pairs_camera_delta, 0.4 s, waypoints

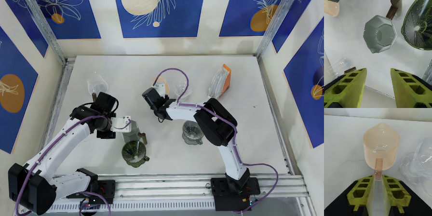R -13 -51 1086, -3 -34 94, 100 -8 1, 13. L -213 83 906, 8 22 97, 3 98 -22, 47. Camera 967, -1 -51 -86

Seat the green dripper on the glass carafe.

R: position x=-6 y=-2 z=+5 rotation rx=+0.6 ry=-1.6 rz=-0.1 grip=+34 | L: position x=+21 y=+55 z=-34 rotation rx=+4.6 ry=+1.5 rz=+11.0 grip=-1
